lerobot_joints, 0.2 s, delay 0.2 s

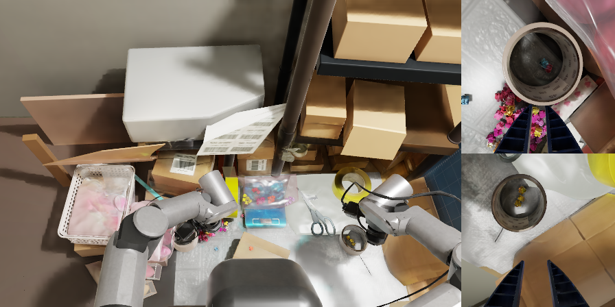R joints -59 -80 74 -93 107 -72 68, 344 -458 133, -2 -27 -96, 83 -54 13, 30. L joints -80 19 -95 -55 -101 -71 75, 418 101 44, 4 26 -97, 69 70 21, 16. Camera 0 25 1307, 47 -2 -88, -2 -100 2
{"right_j1.pos": -59.0, "right_j2.pos": -80.2, "right_j3.pos": 73.8, "right_j4.pos": -93.0, "right_j5.pos": 106.7, "right_j6.pos": -72.1, "right_j7.pos": 67.6, "right_grip.pos": 29, "left_j1.pos": -80.4, "left_j2.pos": 19.2, "left_j3.pos": -94.9, "left_j4.pos": -54.7, "left_j5.pos": -100.8, "left_j6.pos": -70.7, "left_j7.pos": 74.8, "left_grip.pos": 16}

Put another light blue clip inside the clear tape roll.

{"right_j1.pos": -59.0, "right_j2.pos": -80.2, "right_j3.pos": 73.8, "right_j4.pos": -93.0, "right_j5.pos": 106.7, "right_j6.pos": -72.1, "right_j7.pos": 67.6, "right_grip.pos": 29, "left_j1.pos": -79.3, "left_j2.pos": 20.6, "left_j3.pos": -95.8, "left_j4.pos": -56.7, "left_j5.pos": -102.1, "left_j6.pos": -69.3, "left_j7.pos": 73.9, "left_grip.pos": 16}
